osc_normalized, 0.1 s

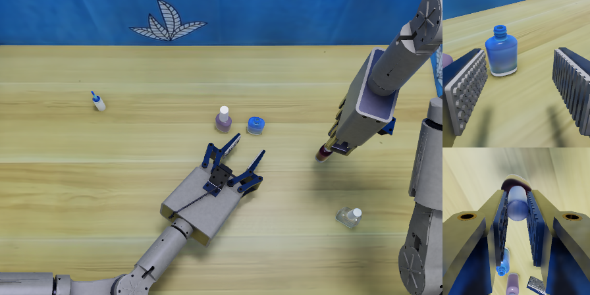R 506 -257 137, 0 1 -100, -93 36 0, 13. L 518 -117 50, 76 -56 -33, -59 -81 0, 46. Camera 271 -55 777, 33 -2 -95, -1 -100 2

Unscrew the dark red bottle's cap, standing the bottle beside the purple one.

[0.009, 0.150, 0.048, -0.005, -0.001, 0.044, 1.00, 0.000, 0.000, 0.000, 0.000, 0.000, 0.000, -0.18]
